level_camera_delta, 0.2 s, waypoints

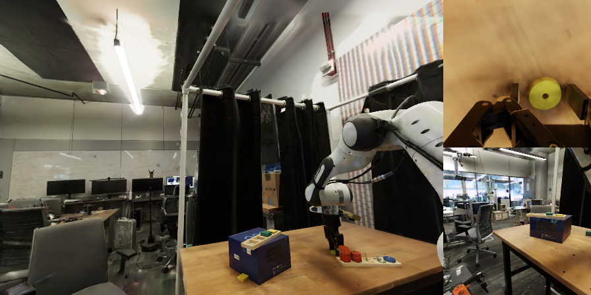R 510 377 894, 1 100 -1, -13 -1 -99, 53. Camera 389, 1 -15 99, 100 5 0

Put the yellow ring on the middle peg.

R500498499500500500501
